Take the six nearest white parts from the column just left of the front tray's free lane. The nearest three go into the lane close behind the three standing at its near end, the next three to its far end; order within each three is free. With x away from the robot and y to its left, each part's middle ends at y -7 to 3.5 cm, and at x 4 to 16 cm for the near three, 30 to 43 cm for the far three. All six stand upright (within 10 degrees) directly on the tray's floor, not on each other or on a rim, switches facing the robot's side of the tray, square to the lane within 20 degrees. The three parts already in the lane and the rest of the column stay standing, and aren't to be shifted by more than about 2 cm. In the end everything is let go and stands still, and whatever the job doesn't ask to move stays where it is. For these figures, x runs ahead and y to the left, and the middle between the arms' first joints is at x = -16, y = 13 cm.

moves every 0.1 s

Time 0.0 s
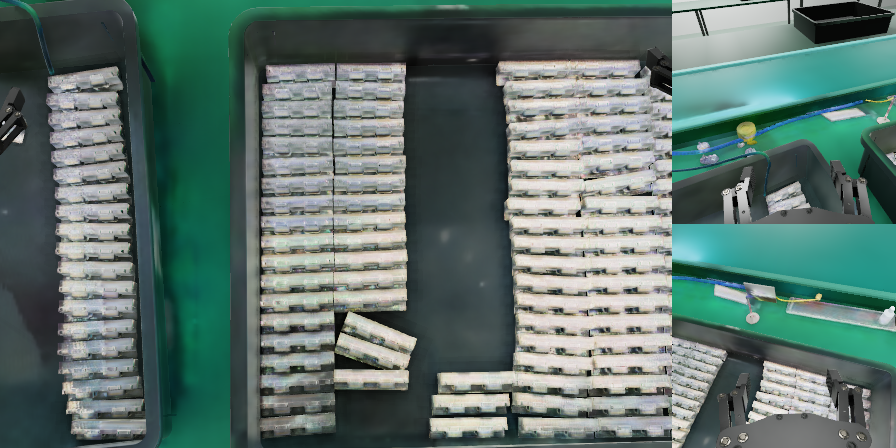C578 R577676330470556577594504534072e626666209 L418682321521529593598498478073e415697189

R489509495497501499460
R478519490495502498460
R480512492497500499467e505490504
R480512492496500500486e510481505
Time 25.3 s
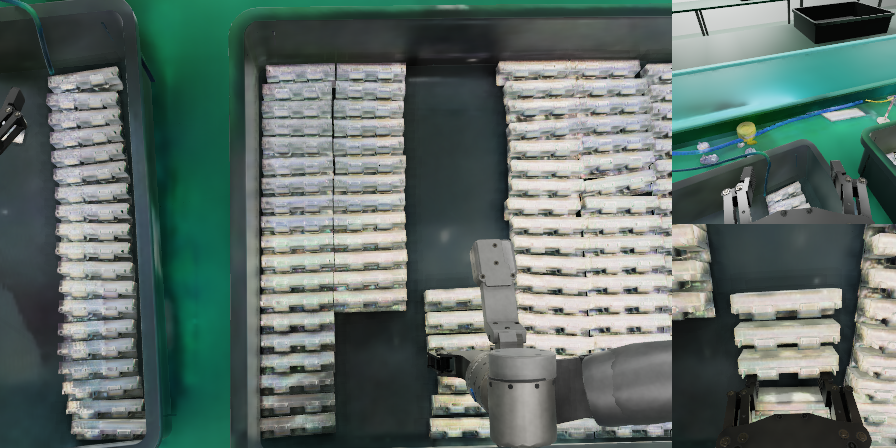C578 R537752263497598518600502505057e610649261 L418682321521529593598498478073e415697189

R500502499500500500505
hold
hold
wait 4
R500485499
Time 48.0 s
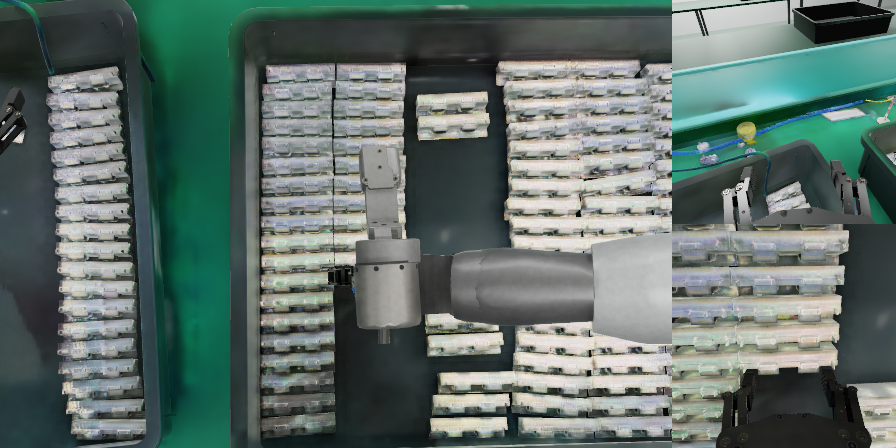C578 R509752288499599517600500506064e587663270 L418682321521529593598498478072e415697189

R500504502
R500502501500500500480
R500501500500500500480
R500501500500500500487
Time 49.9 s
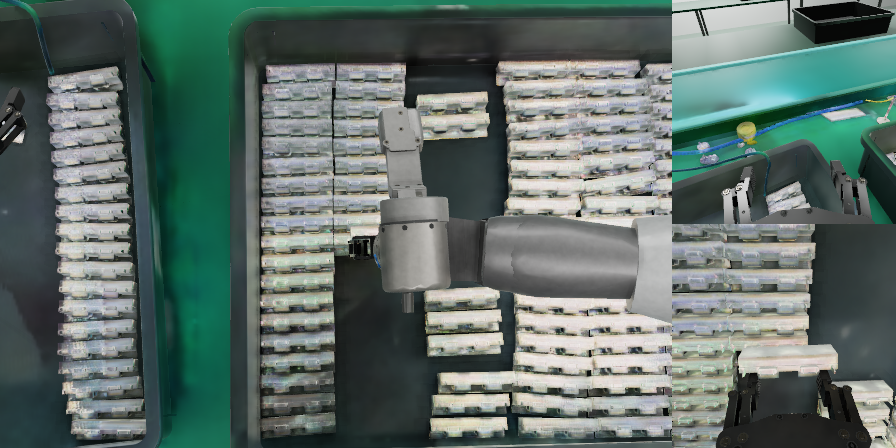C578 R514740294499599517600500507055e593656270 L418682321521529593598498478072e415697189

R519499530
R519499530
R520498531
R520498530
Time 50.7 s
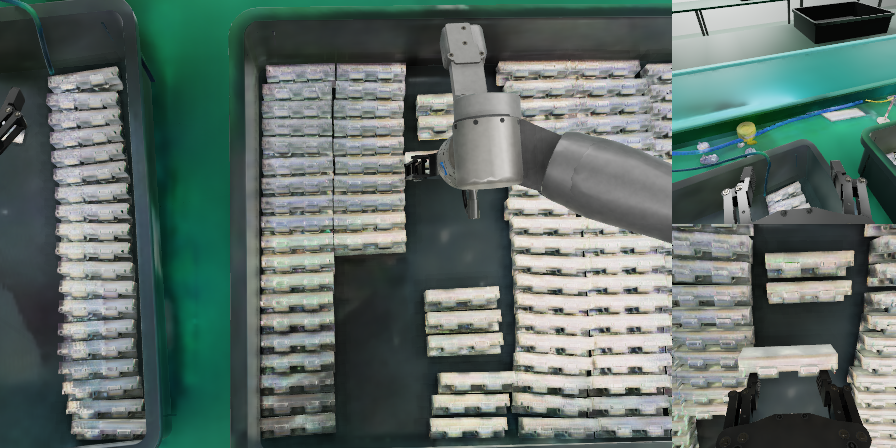C578 R531740317499599517600500507055e599651268 L418682321521529593598498478072e415697189

R517507527e500508497
R515508522e499510497
R507514509
R501515502
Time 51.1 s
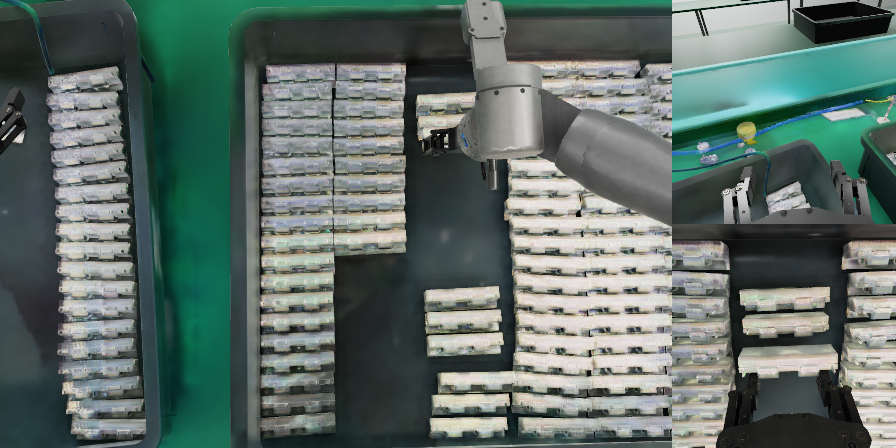C578 R536744325499598518600500506055e599654268 L418682321521529593598498478072e415697189

R499515499
R500513499
R500510499e497512497
R500508500e498512496
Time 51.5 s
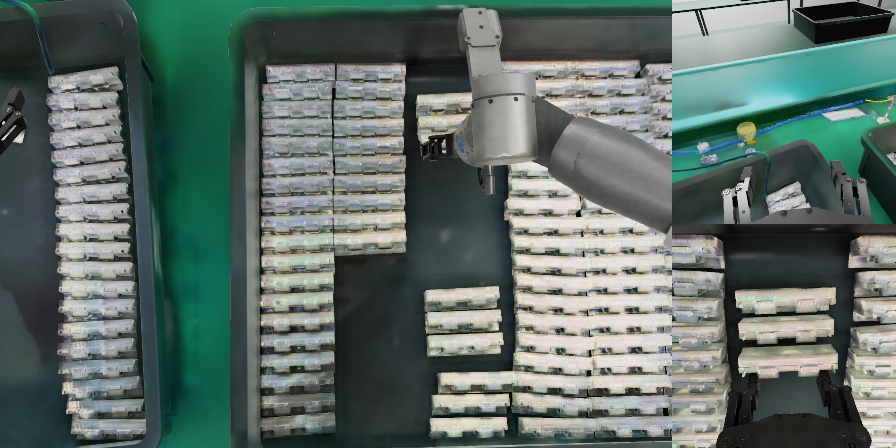C578 R536749325499598518600500507055e598657267 L418682321521529593598498478072e415697189

R499508499
R500508499
R499508500
R500505500500501500514
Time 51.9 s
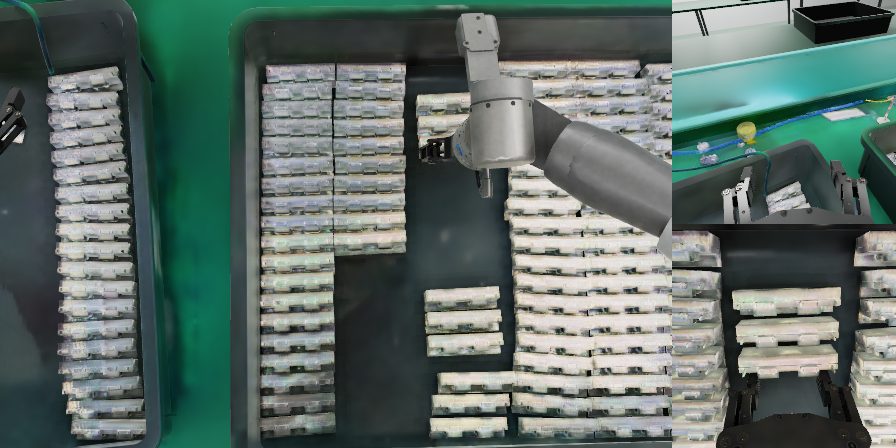C578 R536751324499598517600500506056e597659267 L418682321521529593598498478072e415697189

R500503499500501500509
R500501499500500500506
Re499506498
Re499505498
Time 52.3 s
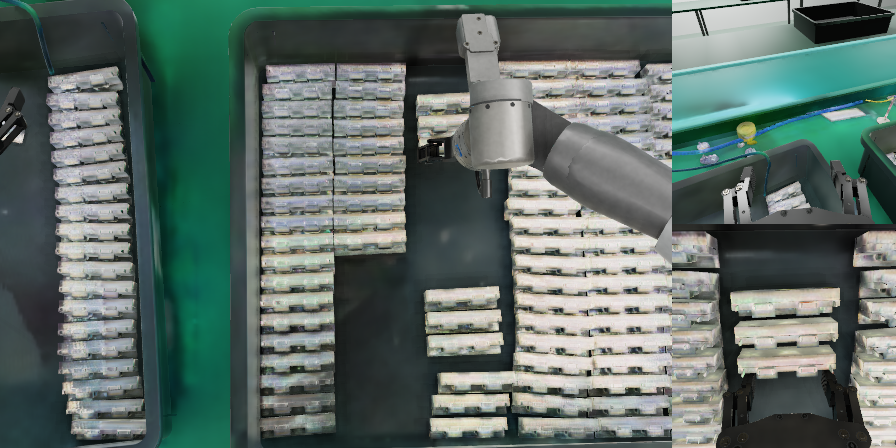C578 R536752324499598518600500506064e597660266 L418682321521529593598498478072e415697189

hold
hold
hold
hold
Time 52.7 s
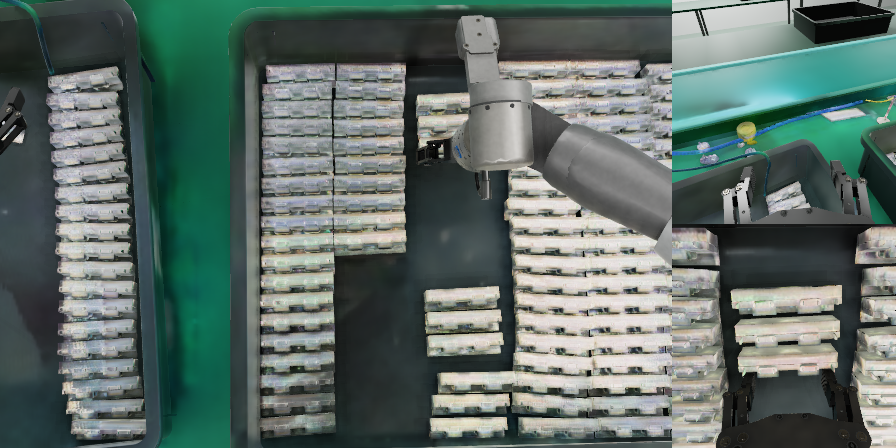C578 R536752324499598517600500506064e597660266 L418682321521529593598498478072e415697189

hold
R500491499
R500481499
R499468498
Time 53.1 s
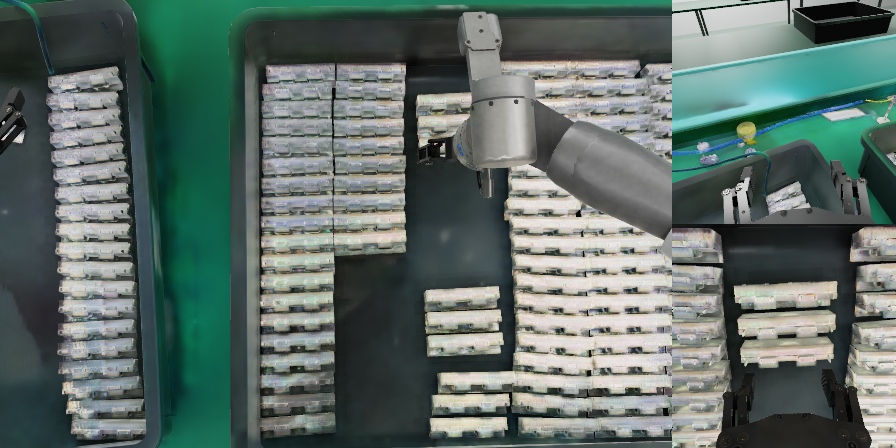C578 R536747323499599517600500506064e599658266 L418682321521529593598498478072e415697189

R500461496
R500465495
R500472495
R500485497
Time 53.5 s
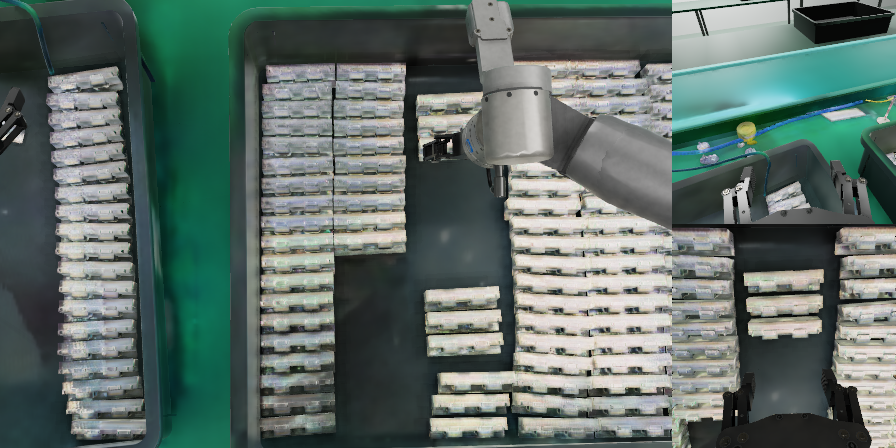C578 R536735321499599517600500506064e602654265 L418682321521529593598498478072e415697189

R499494501
hold
hold
hold
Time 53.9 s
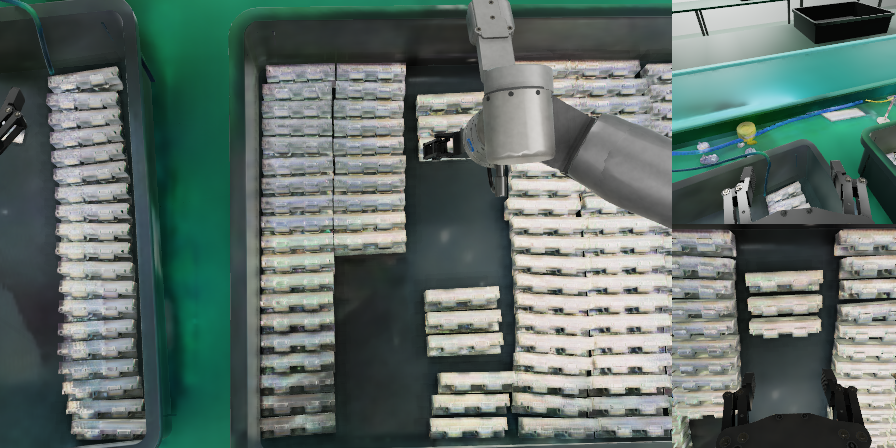C578 R536734321499598517600500506064e603654265 L418682321521529593598498478072e415697189

hold
hold
hold
hold
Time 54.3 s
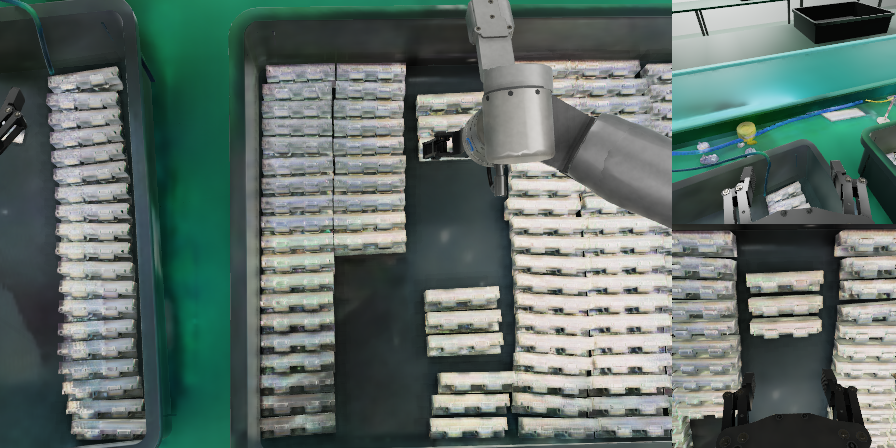C578 R536734321499598517600500506064e603653265 L418682321521529593598498478072e415697189

hold
hold
hold
hold
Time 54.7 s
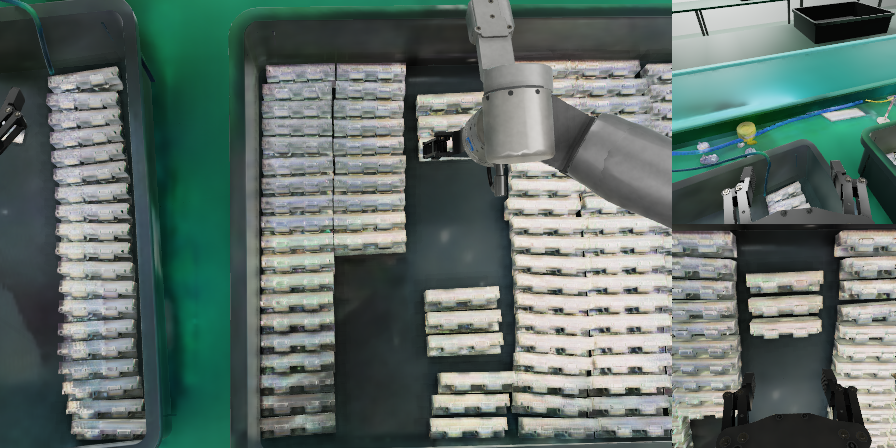C578 R536734321499598517600500506064e602653265 L418682321521529593598498478072e415697189

done
